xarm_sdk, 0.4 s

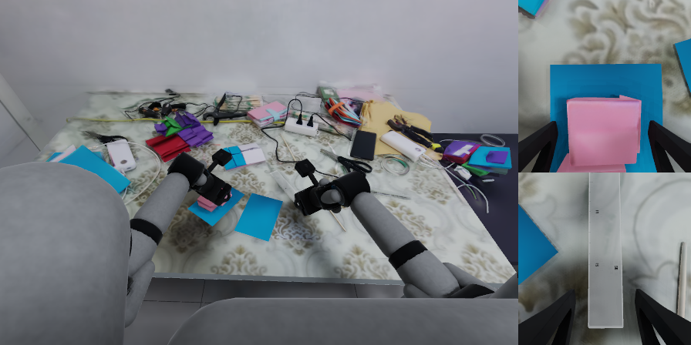R 546 -78 25, 48 29 -83, 50 -86 -1, 49. L 574 184 33, 38 -28 -88, -59 -80 0, 74. Base. Camera 63 60 643, 70 0 -72, 0 -100 1
right.set_servo_cartesian([546.2, -78.3, 24.7, -179.4, -34.1, 29.9])
right.set_gripper_position(459)
left.set_servo_cartesian([574.0, 183.8, 32.8, 179.9, -28.2, -36.4])
left.set_gripper_position(695)
base.move(0.0, 0.0, 0.0)

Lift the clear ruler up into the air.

right.set_servo_cartesian([547.1, -78.5, 15.7, -179.6, -34.0, 29.9])
right.set_gripper_position(476)
left.set_servo_cartesian([573.8, 183.8, 32.9, 179.9, -28.2, -36.4])
left.set_gripper_position(707)
